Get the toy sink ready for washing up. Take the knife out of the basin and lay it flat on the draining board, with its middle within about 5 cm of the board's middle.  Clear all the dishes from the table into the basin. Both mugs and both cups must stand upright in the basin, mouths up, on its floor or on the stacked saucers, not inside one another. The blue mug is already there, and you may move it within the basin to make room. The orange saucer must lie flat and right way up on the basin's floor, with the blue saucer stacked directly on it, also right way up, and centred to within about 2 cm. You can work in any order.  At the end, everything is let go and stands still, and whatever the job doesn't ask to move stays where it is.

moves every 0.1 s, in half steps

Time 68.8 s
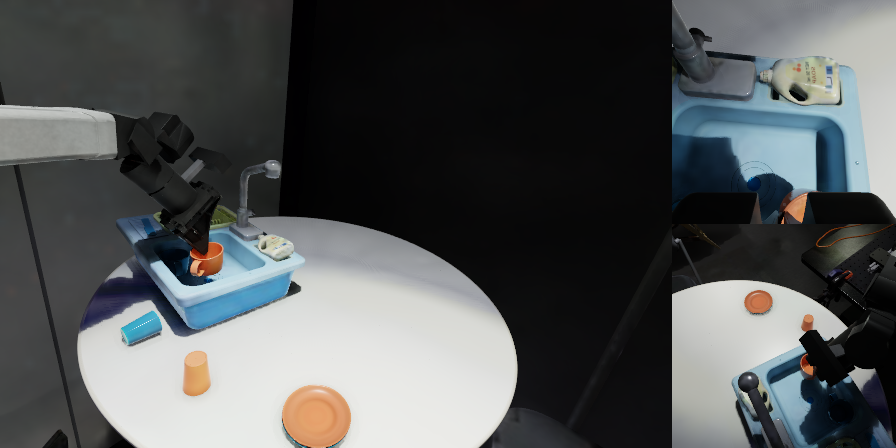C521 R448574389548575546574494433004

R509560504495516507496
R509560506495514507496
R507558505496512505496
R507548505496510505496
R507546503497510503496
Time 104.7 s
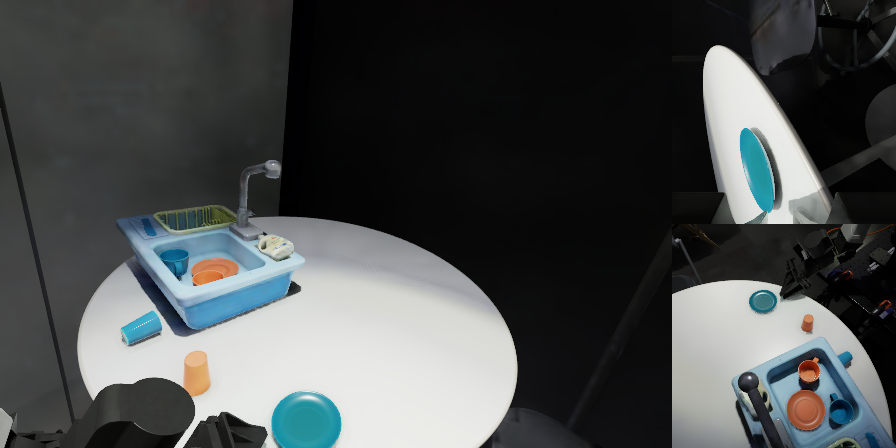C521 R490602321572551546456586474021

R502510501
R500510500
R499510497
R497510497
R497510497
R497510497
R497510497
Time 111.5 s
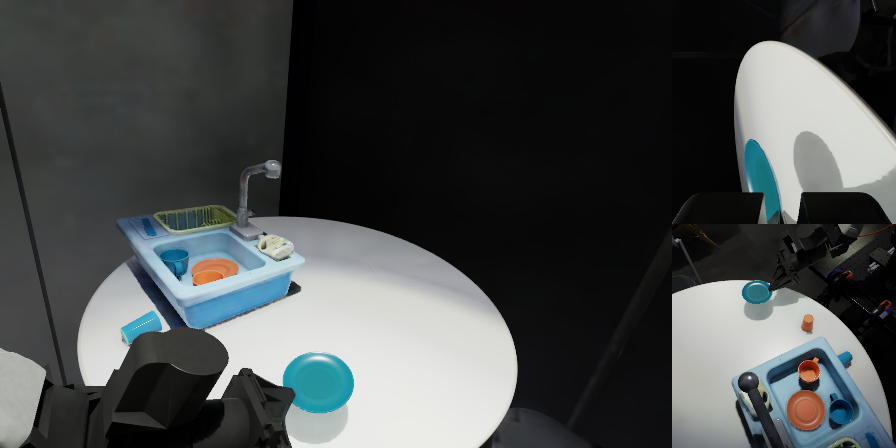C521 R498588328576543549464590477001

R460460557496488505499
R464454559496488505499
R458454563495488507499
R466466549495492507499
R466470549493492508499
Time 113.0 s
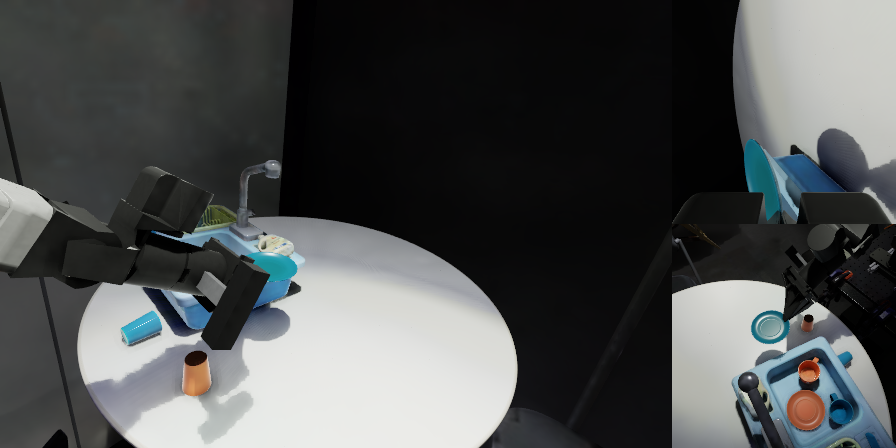C521 R474567363558551563465586463001

R459504549485496511499
R455522544482496514499
R455538543476496516499
R447540552474494518499
R455532544480494513499
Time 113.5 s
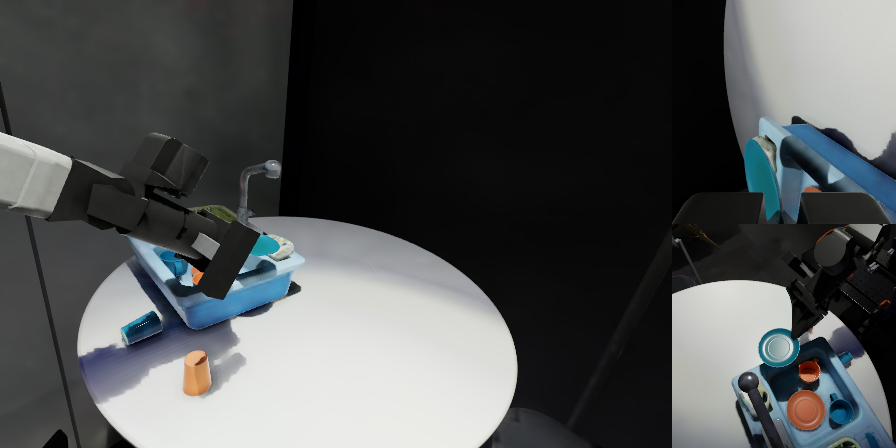C521 R463563377551557564463582456001

R447534542480494513499
R448540540477496515499
R442546548474496516499
R449544536477496515499
R445552530474494516499
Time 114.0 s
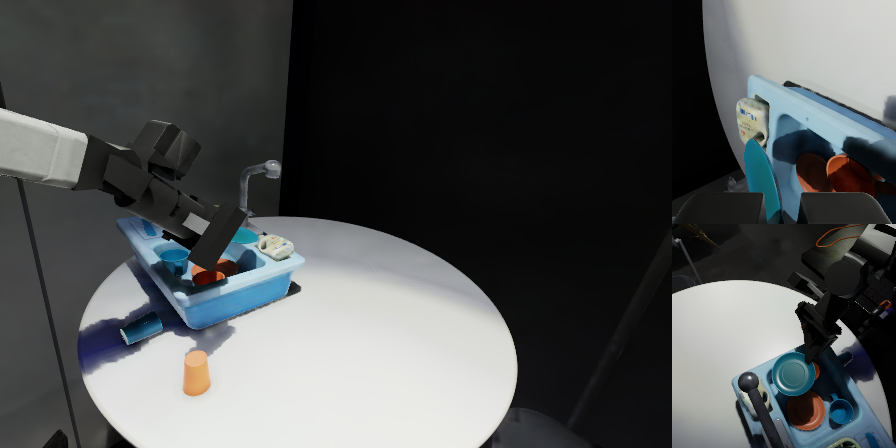C521 R452565387543565563461576448001

R446558528473494515499
R444560534473494515499
R453554522478496513499
R456558515478496513499
R468556511479498511499
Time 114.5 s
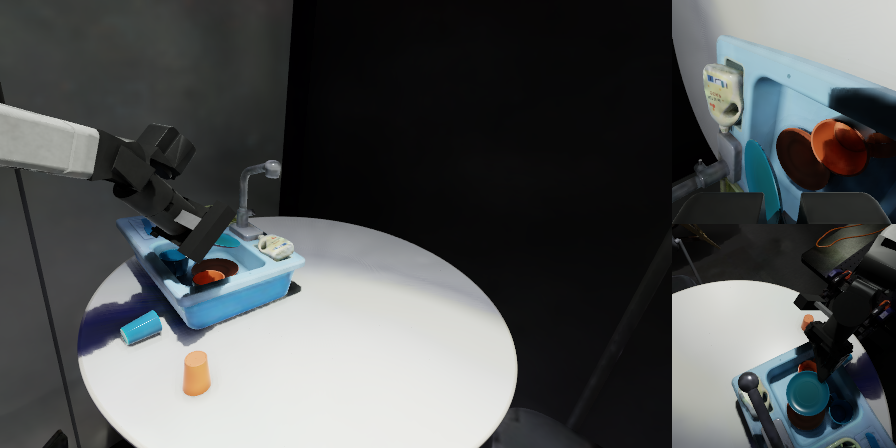C521 R443570393535574558459568439001

R474552516481498510499
R481552516482498508499
R484550513484498507499
R491546512487500506499
R494542509487500506499
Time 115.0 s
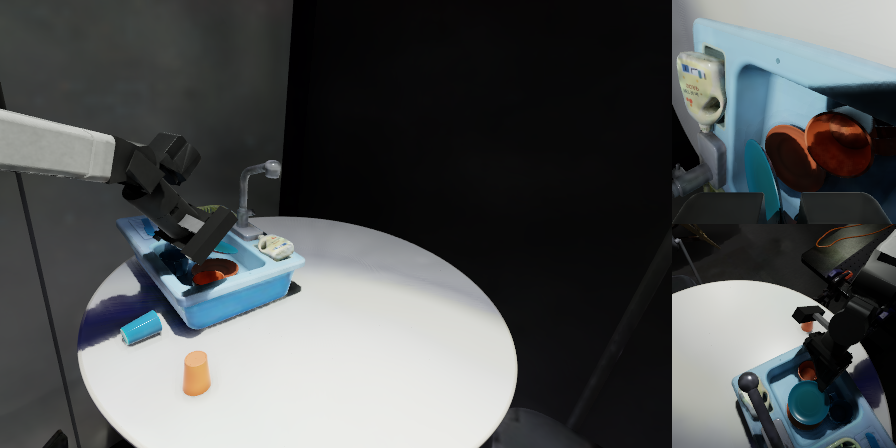C521 R441575397533578554457563435001

R495536507488500504499
R495534507490498503499
R495534507490498503499
R495536507490498503499
R495534507490498503499
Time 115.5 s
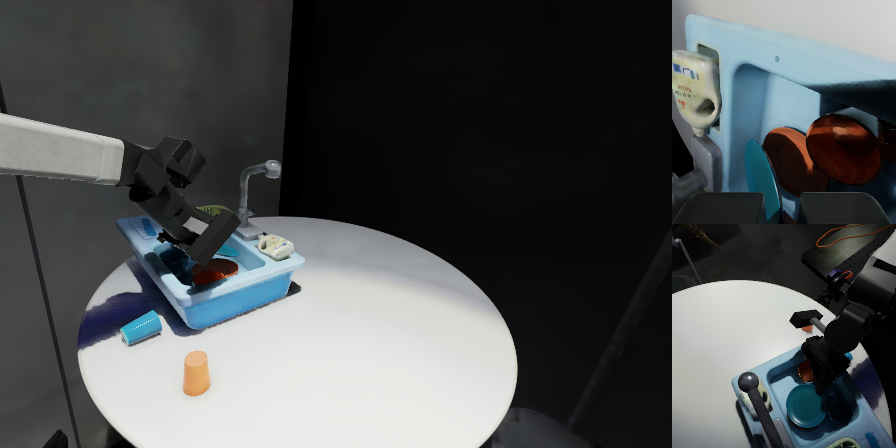C521 R442577398532579553456562435001

R493530502490498503499
R494526500492498503499
R494524500493498502499
R494524500493498502499
R494524500493500502499
R494522500493498502499
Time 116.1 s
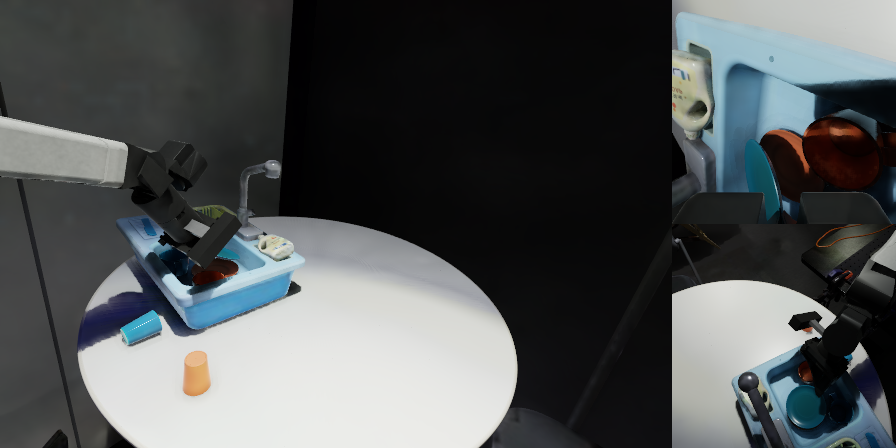C521 R442579399532580551456560433001

R494516500
R496508500
hold
R500496500
R502496501
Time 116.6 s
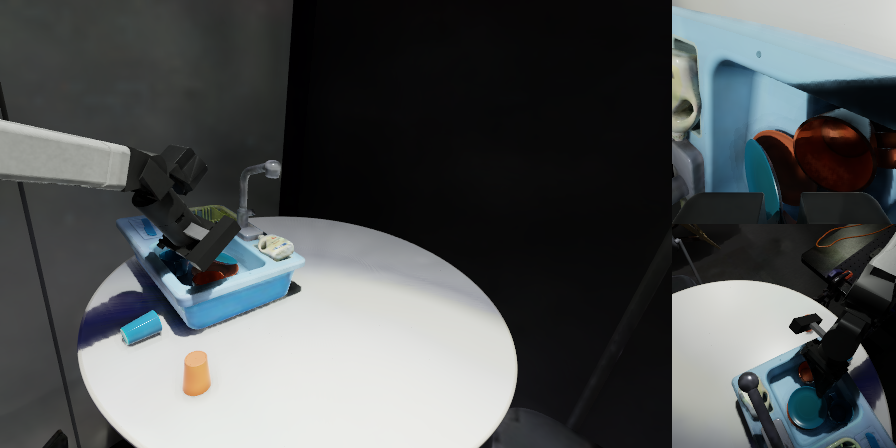C521 R441581398531581549456558432001

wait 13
R501500503
R501502503
R502508505499502502499
R504514506
R503516508
R504522506
R504520506
R504514506
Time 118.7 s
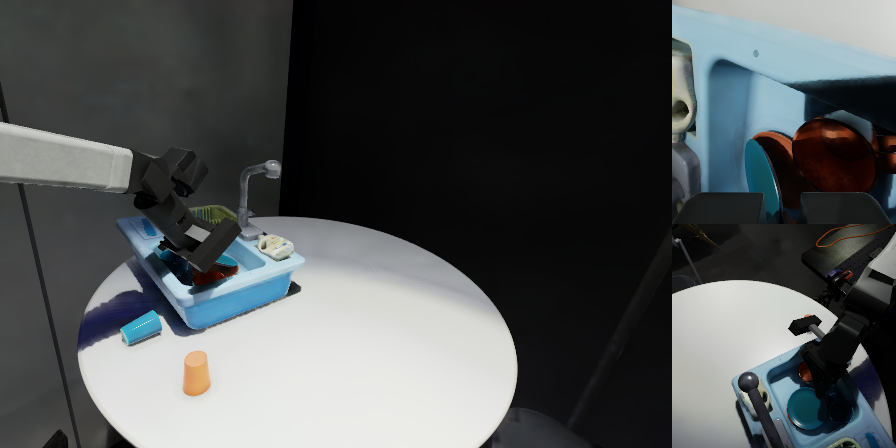C521 R441583399531582549456558431001

R504508506
R504506506
R503506503499500502521
R501508503497500501521
R500508500497500501518
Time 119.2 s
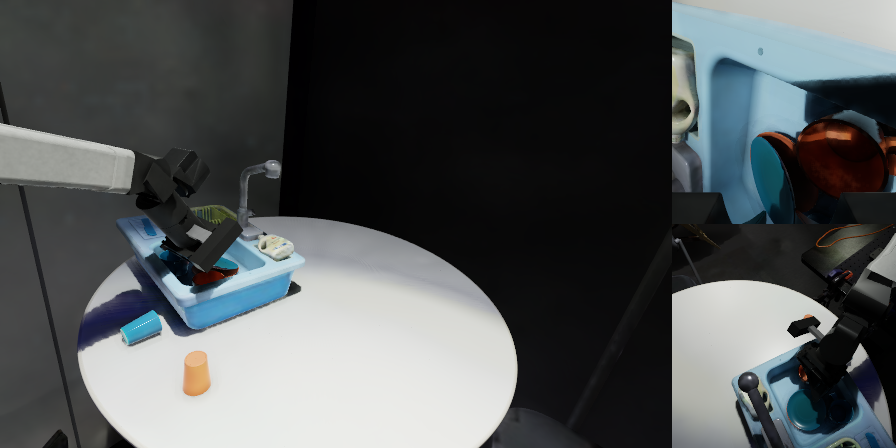C521 R442583400531581549456558432023

R499506497
R500506496
R498506495
R497502492
R497496492
